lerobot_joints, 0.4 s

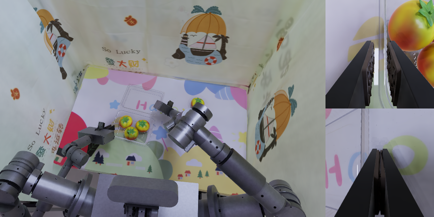R joints 38 120 -60 -87 14 21 -118, 479 -2 25, 49 36 -79, -23 -83 -51, 0. L joints 116 114 -61 -132 7 61 -21, 326 250 55, 60 -35 -72, -16 -93 32, 11. Camera -35 -39 1180, 40 2 -91, 9 -100 1
{"right_j1.pos": 37.6, "right_j2.pos": 120.1, "right_j3.pos": -59.5, "right_j4.pos": -86.9, "right_j5.pos": 14.3, "right_j6.pos": 20.5, "right_j7.pos": -117.7, "right_grip.pos": 0, "left_j1.pos": 116.0, "left_j2.pos": 114.3, "left_j3.pos": -60.9, "left_j4.pos": -131.8, "left_j5.pos": 6.8, "left_j6.pos": 61.0, "left_j7.pos": -20.8, "left_grip.pos": 15}

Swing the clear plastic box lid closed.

{"right_j1.pos": 39.7, "right_j2.pos": 116.0, "right_j3.pos": -59.3, "right_j4.pos": -87.4, "right_j5.pos": 11.9, "right_j6.pos": 17.9, "right_j7.pos": -117.9, "right_grip.pos": 0, "left_j1.pos": 116.0, "left_j2.pos": 114.3, "left_j3.pos": -60.9, "left_j4.pos": -131.8, "left_j5.pos": 6.9, "left_j6.pos": 61.0, "left_j7.pos": -21.1, "left_grip.pos": 0}
